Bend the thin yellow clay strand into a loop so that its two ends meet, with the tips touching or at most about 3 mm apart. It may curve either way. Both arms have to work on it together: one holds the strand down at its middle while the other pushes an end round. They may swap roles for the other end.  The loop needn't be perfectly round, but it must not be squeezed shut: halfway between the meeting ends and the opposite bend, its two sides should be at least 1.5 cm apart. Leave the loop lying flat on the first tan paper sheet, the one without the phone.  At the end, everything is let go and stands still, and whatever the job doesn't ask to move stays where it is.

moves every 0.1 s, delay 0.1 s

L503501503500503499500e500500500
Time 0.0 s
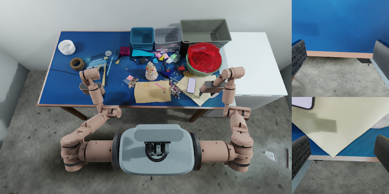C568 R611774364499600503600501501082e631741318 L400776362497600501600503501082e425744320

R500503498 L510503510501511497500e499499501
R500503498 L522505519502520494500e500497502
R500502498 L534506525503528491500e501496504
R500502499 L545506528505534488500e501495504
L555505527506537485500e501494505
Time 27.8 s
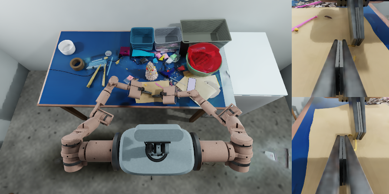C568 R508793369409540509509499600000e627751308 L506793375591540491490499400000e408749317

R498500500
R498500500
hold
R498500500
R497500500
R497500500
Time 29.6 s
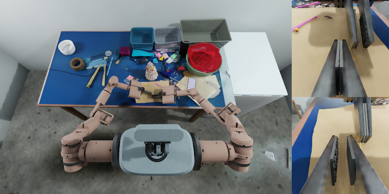C568 R507793368409541503503500600010e625749310 L506793376591541491490500400000e408749317

R499498502500496500500
R499499502500495500500
R499499503500495500500
R498499503500495500500
R498498502
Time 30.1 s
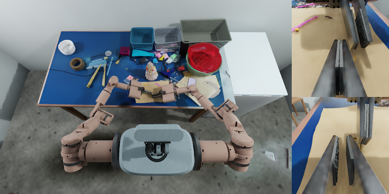C568 R507793369409541495494500600009e620746315 L506793376591541491490500400000e408749317

R499498502
hold
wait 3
R500498498
R501496496
R503493497500502500491
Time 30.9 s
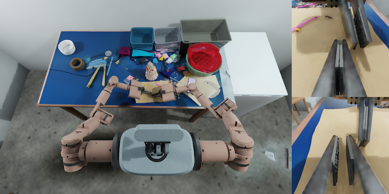C568 R506792369409541494493500600009e619745316 L506792376591541491490500400000e408749317

R504493500500503500491
R505497504500503500500
R505500507500504500500
R504500507500504500500
R503501506500503500500
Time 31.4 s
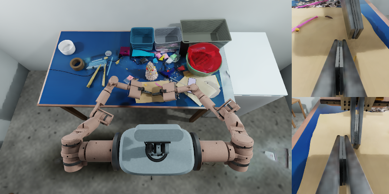C568 R508789371409540499499500600000e623746315 L506793376591541491490500400000e408749317

R503501506500503500500
R502500504
R502501503500502500500
R501501504
R501501504500502500500
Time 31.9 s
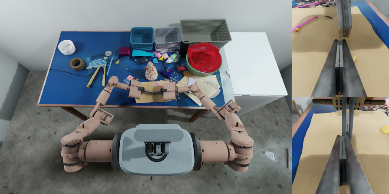C568 R509789374409540503503499600000e624746314 L506793376591541491490500400000e408749317

R500501504
R500501503
R500501503499501500500
R500501503
R500500502500501500500
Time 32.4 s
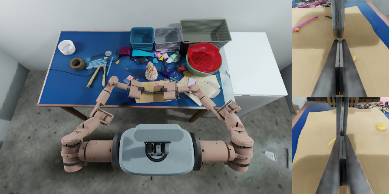C568 R510790376409541505506500600000e624746314 L506793376591541491490500400000e408749317

R500500502
R501501502500501500500
R500500502
R500501502
R500501502500501500500
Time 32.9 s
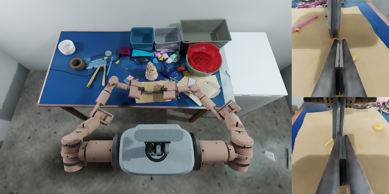C568 R510790377409541507507500600000e624747314 L506793376591541491490500400000e408749317

R499501501
R500502501
R500502501
R500502501
R499502501
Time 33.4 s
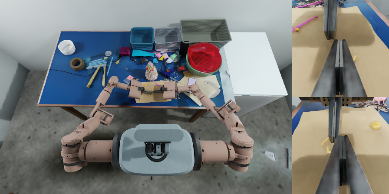C568 R510791379409541508508500600000e623747314 L506793376591541491490500400000e408749317

hold
hold
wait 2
L500496500
R500500499 L500493500
R499500499 L500493500
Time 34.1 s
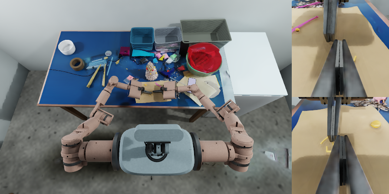C568 R510791379409541508508500600000e623747314 L506792376591541491491500400000e408749317

L500496500
R499500498 L500498497
R498500497 L500498495
R498501497 L501499495
R497500497 L501500496
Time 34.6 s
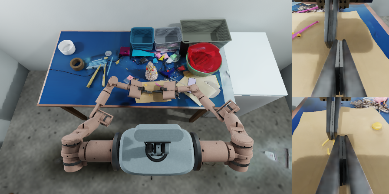C568 R509791378409540508508499600000e623747314 L506790375591540492491500400000e408750316

R496500497 L501501496
R497501498 L501501497
R497501498 L501501497
R497500498 L501501498
R497500499 L502501499
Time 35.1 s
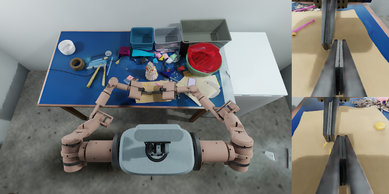C568 R508791377409541508508499600000e622747313 L506791373591541491491500400000e407751315

R497500499 L502501499
R497500498
R498501499
R499501499
R499501499 Le495498502
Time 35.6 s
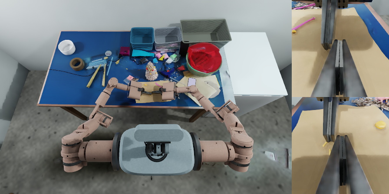C568 R507792377409541508509499600000e622748313 L505791374591541492491500400000e407751314

Le495498502
R499501500
R499502500
R499502499
R499502499
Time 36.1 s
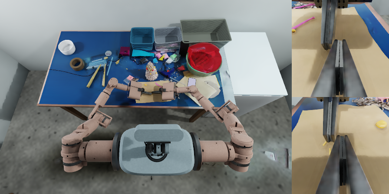C568 R507793377409541508509500600000e621748313 L505792373591541492491500400000e405751315

R499502499
R499502499
R499502499
R499501499
hold
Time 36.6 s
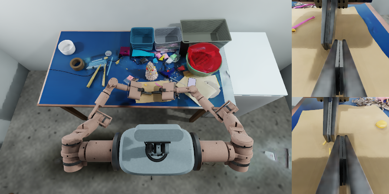C568 R507793377409540508509500600000e621748313 L505792373591541492491500400000e405751315

R499501498
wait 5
L498498500
L496498500
L495498500
L496499500
L498498499
L499498497
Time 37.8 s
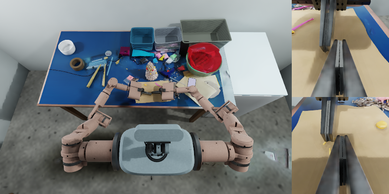C568 R507793377409540508509499600000e621748313 L505791373591541491491500400000e405751315

L499499496
L499499496
L500499497
L501500497500500500514
L501500497500500500514
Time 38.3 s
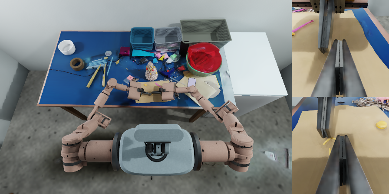C568 R507793377409540508509499600000e621748313 L504790372591540492491500400003e404752313

L501500498500500499507
hold
L502500499
L503500500
L503500500
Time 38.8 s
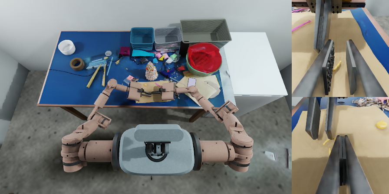C568 R507793377409540508509499600000e621748313 L505790371591540491491500400013e404753313

L503500500
L502499500
L502500500
L502501499
L503500499
L502500500
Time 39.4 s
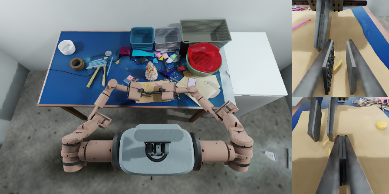C568 R507793377409540508509499600000e621748313 L505791371591540492491500400013e404753313

hold
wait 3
L500501500
L501502499
L501502499
hold
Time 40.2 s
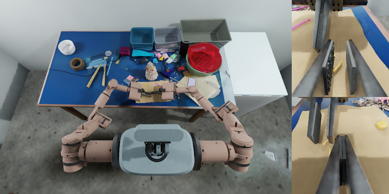C568 R507793377409540508509499600000e621748313 L506791371591540492491500400013e405753313

L500502499
L501503499
L501503499
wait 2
L501501499
L502501498
L502501498
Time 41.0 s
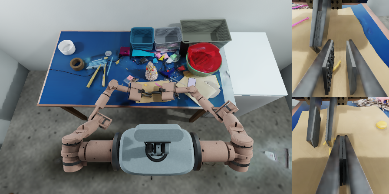C568 R507793377409540508509499600000e621748313 L506793370591540492491500400013e405753312

L502500498
hold
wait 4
L498501502
L496500503
L496499503
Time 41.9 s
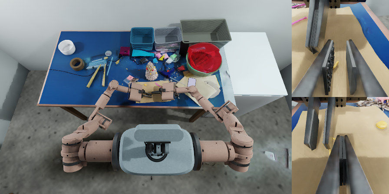C568 R507793377409540508509499600000e621748313 L507793370591540492491500400013e405754312

L496500503
L497500503
L498502502
L499503501
L500502501
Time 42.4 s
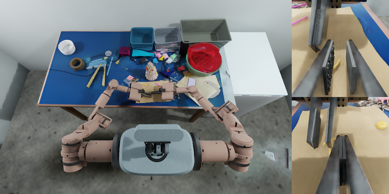C568 R507793377409540508509499600000e621748313 L506793370591540491490500400013e405753313

L501501500
L501501499
L501501499
L502501499
hold
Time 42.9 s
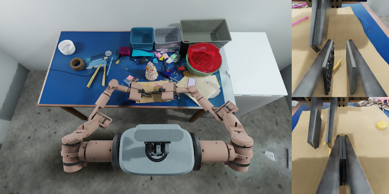C568 R507793377409540508509499600000e621748313 L506793371591540491490500400013e405753313

L501500499
L501500499
L501501499
L502501499
L502501498
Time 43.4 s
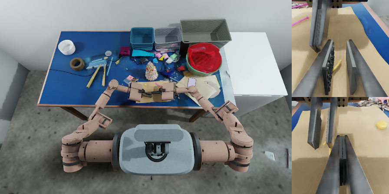C568 R507793377409540508509499600000e621748313 L506793371591540492491500400013e405753312

L502500498
L501501497
L501501498
hold
hold
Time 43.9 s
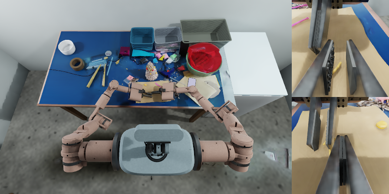C568 R507793377409540508509499600000e621748313 L507793371591540493492501400013e406754312

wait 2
L501500499
L501498499
L502499499
L503499499
L502500498
L502500498
L502500498
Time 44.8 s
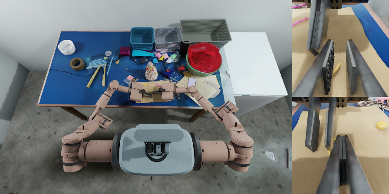C568 R507793377409540508509499600000e621748313 L508793370591540492492500400013e406754312

L502500498
L502501498
L502501498
L503500498
L503500498
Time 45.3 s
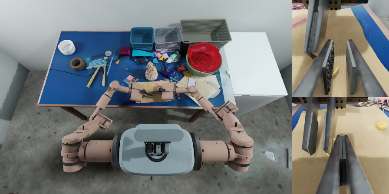C568 R507793377409540508509499600000e621748313 L509793370591540492492500400014e406754311

hold
hold
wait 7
L497499501
L493498502
R500497501 L493495502
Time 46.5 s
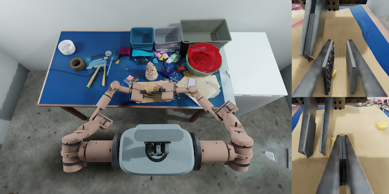C568 R507793377409540508509500600000e621748313 L509793369591540492491500400014e406754311

R500495500 L495491502
R501496501 L493494504500500500486
R501497503 L492497507500500500486
R501497504 L492498508
R501497503 L493499506
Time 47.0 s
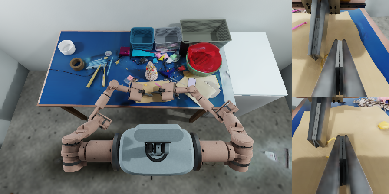C568 R506792377409540508508500600000e621748313 L507790369591540491490499400000e405753312

R501498502 L495499504
R501499502 L497499505
R501499503 L497499506
R501499503 L496499506
R500499503 L497500506
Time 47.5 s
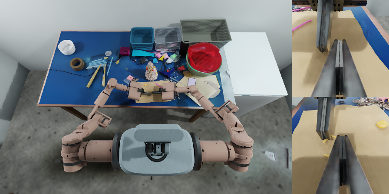C568 R507792377409541507508500600000e621747314 L505790372591540491490499400000e404752314

R500500503 L497500506
R500499502 L498499505
L498499504
R500500501 L499500503
R500501501 L500500504
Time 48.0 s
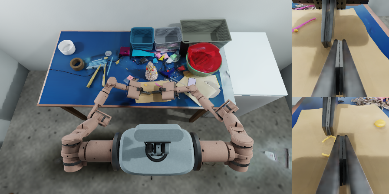C568 R507793378409541507508500600000e621747314 L503791374591540491490499400000e404750316

R500501501 L500501504
L500501504
R500501500 L499500503
L500499502
R500501501 L500501501
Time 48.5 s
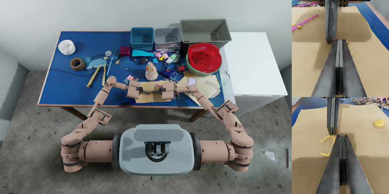C568 R507793378409541508508500600000e620747314 L502792376591541491491499400000e404749317

R500501501 L500502501
R499501500 L500501502
R500501500 L500501501
R500501500 L500501501
R500501500 L500502501
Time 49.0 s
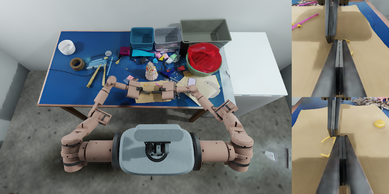C568 R507793378409540507508500600000e620747314 L502792376591541491491499400000e405749317

hold
L500502501
L500502501
L500502501
hold
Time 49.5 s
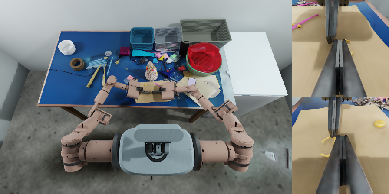C568 R507793378409540507508500600000e620747314 L502792376591540491490499400000e405748318

hold
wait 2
L500497501
L500493501
L501496500
L502498501
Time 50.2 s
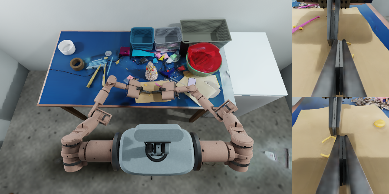C568 R507793378409540507508500600000e620747314 L503791376591540491491499400000e405748318

L502499500
L502499501
L502499501
L501500501
L501501501
L501502501
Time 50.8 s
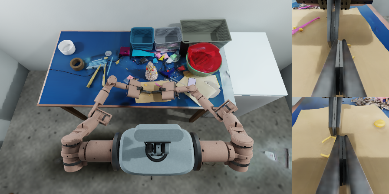C568 R507793378409540507508500600000e620747314 L503791376591540491491499400000e405748318

hold
L500502500
L500502501
hold
L500501501
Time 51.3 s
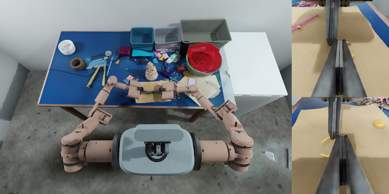C568 R507793378409540507508500600000e620747314 L503793376591540491491499400000e406749318

L500502500
hold
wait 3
R500500498
R499500497
R500501497
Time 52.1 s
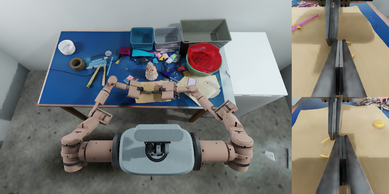C568 R507793378409540508508500600000e620748314 L504793376591540491491499400000e406748318

R500500497
R500500498
R499500498
R499499498
R499499497
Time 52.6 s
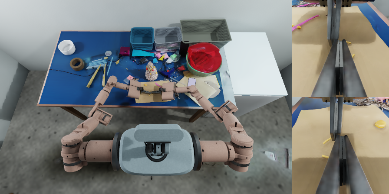C568 R507793378409540508509499600000e621748313 L504793376591540491491499400000e406748318

R499500496
R500500497
hold
hold
hold
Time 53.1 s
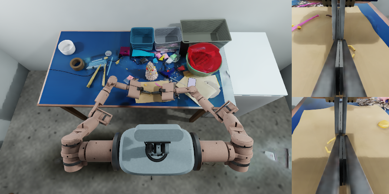C568 R507793376409540508508499600000e621748313 L504793376591540491491499400000e406748318

hold
R499500499
R499500498
R499500498
hold
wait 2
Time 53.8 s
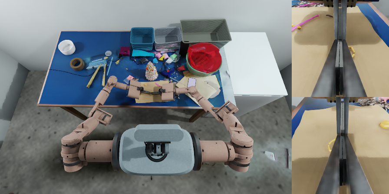C568 R506793376409540508508500600000e621749312 L504793376591540491491499400000e406748318

hold
hold
R500500499
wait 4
R503500501
R505499503 L500499500
R506496503 L500496500
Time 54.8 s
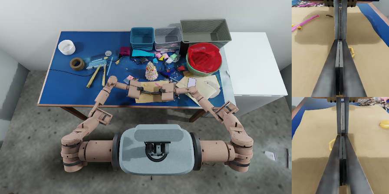C568 R507793376409540508508500600000e622748312 L504793376591540491491499400000e406748318

R506494503 L500494500
R505490501 L499490500
R504485500 L498486500
R507478500501501500540 L494479500500500500540
R510474500501501500540 L489474500500500500540
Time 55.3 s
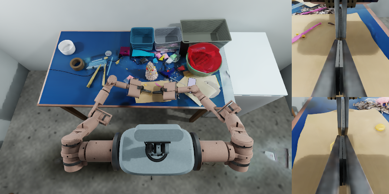C568 R509788376409540508509501600010e626747313 L504787377591540492491499400010e405748318

R512470500501500500540 L486471501501501500540
R515469500500500500540 L485470501501501500540
R510481500501500500529 L491482501500500500528
R504495501501500499509 L497494501500500500509
hold
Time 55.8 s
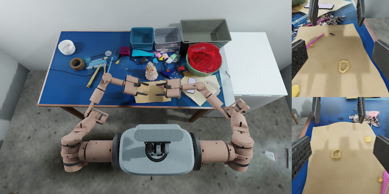C568 R515776376409540509510500600081e634742314 L499775376591540491490500400080e399747318

hold
hold
hold
hold
hold
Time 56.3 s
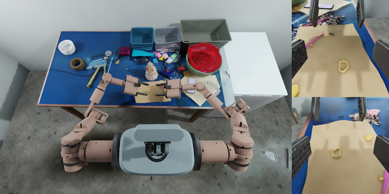C568 R515776376409541509510500600081e635742314 L499776376591540491490500400081e399747318

hold
hold
hold
hold
hold
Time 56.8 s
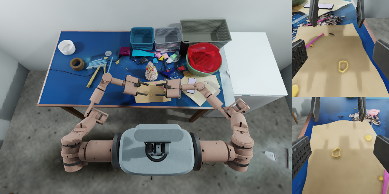C568 R515776376409541509510500600081e635742314 L499776376591540491490500401081e399747318

hold
hold
hold
hold
hold
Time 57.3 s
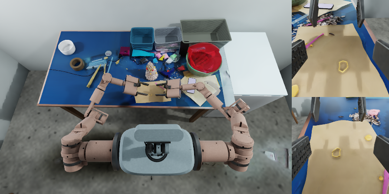C568 R515776376409541509510500600081e635742314 L499776376591540491490500401081e399747318

done
